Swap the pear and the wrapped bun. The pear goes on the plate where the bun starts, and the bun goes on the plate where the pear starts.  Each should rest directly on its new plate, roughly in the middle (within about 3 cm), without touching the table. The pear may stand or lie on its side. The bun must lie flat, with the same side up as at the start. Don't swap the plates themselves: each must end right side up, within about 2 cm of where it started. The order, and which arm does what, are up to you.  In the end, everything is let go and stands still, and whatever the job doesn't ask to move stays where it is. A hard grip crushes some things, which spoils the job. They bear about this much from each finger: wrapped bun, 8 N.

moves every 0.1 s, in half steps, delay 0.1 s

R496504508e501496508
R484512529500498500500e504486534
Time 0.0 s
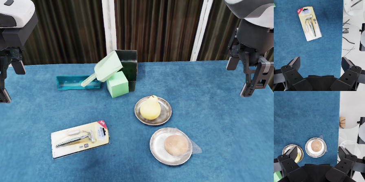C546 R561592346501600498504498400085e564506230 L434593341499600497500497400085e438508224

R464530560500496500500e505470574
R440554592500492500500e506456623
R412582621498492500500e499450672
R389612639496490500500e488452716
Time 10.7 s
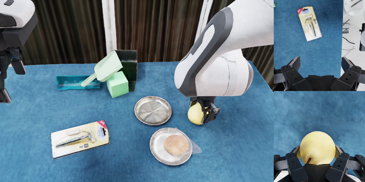C546 R558661377500600500539500408066e559510305 L434593341499600497500497400085e438508224

hold
hold
hold
hold
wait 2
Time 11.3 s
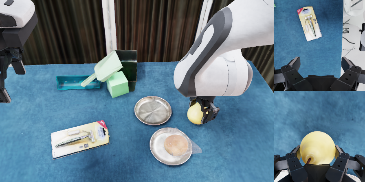C546 R558661377500600500539500408066e559510305 L434593341499600497500497400085e438508224

hold
R500498496498500500519
R500496496498500500519
R500496498498500500519
R500494498500500500512
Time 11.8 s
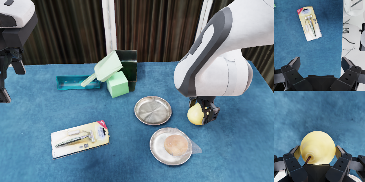C546 R558661376500600500539500408083e559510304 L434593341499600497500497400085e438508224

R500460500
R500428500
R493392492
R485366483502496500500
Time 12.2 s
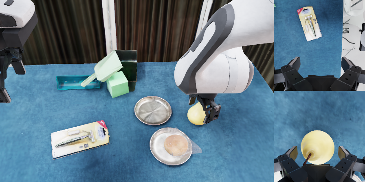C546 R557654377500600499539499408085e560507298 L434593341499600497500497400085e438508224

R466392460502494500500
R454430435502490498500
R458470429502492496500
R453500419500492496500
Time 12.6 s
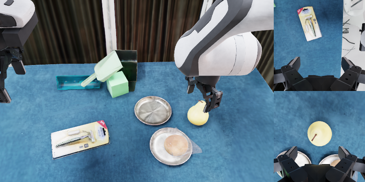C546 R552642373498600500543500410085e560503288 L434593341499600497500497400085e438508224

R451510419500492496500
R462510435502494496500
R456508437504494496500
R452506435506492496500
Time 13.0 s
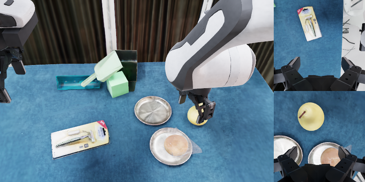C546 R543645362498600497547498412085e559501282 L434593341499600497500497400085e438508224

R459504445508494497500
R454504439508494497500
R452506435508492497500
R461504443506494498500
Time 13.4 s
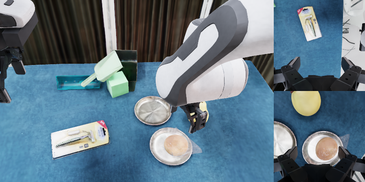C546 R537646355499600497551498414085e558501279 L434593341499600497500497400085e438508224

R458504441506494498500
R459504443508494499500
R459504447508496499500
R470502460508498501500
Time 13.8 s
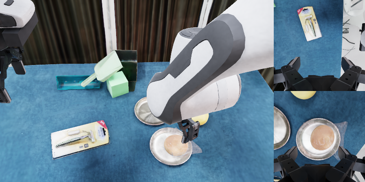C546 R530647347500600497555497417085e558500275 L434593341499600497500497400085e438508224

R474502464506500500500
R480500471506500500500
R480500473506500500500
R480500475506500500500
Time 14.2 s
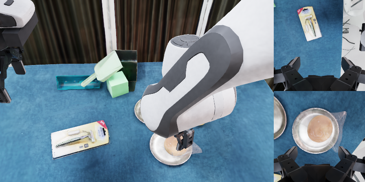C546 R526648342500600497557497418085e557500273 L434593341499600497500497400085e438508224

R481500477506502500500
R483500479506502500500
R485500479506502500500
R487500479506502502500
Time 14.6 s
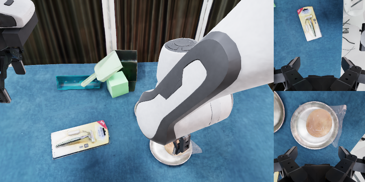C546 R524648340501600497558497419085e557500273 L434593341499600497500497400085e438508224

R489500481506502502500
R493498488506502500500
R497498492506502500500
R498498494506502500500
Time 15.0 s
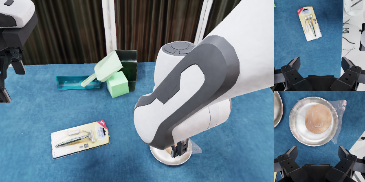C546 R522649338500600497559497419085e556500272 L434593341499600497500497400085e438508224

R500498496506504500500
R500498496506504500500
R500498496506502500500
R502498496
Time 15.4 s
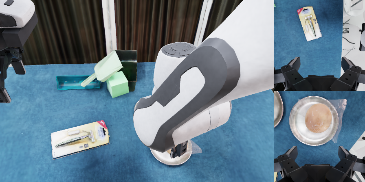C546 R522649338500600499558499418085e557500271 L434593341499600497500497400085e438508224

R504498498
R504498502
R504498504
R502500504
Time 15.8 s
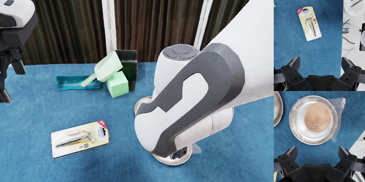C546 R522648337500600500557500418085e557500270 L434593341499600497500497400085e438508224

hold
hold
hold
R500526502500500500500
R500546502500502500500
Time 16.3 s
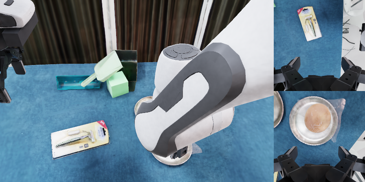C546 R522648337500600500557501418085e556500271 L434593341499600497500497400085e438508224

R500550502
R500558498
R500558500
R498554502
